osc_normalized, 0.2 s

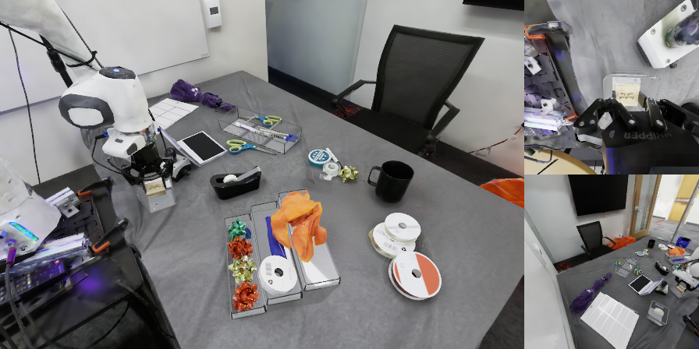R 311 -46 60, -8 2 -100, 97 -21 -8, 52. Camera 262 -714 603, 41 62 -67, 81 -59 -5

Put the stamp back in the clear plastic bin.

[0.002, -0.001, -0.002, 0.000, 0.000, 0.000, 0.72]
